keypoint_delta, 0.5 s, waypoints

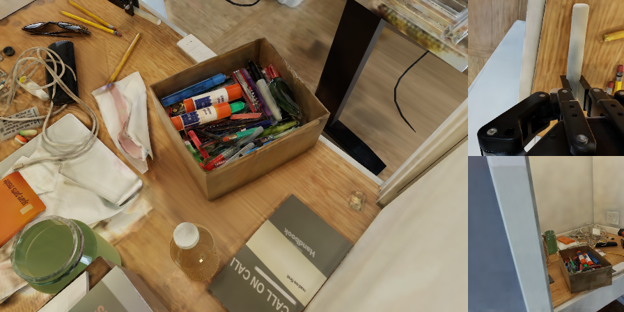R -227 539 636, -14 99 10, -55 0 -83, 13. Camera 572, 0 89 45, 100 0 0

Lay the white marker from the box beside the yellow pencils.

R494516498507501510492501488
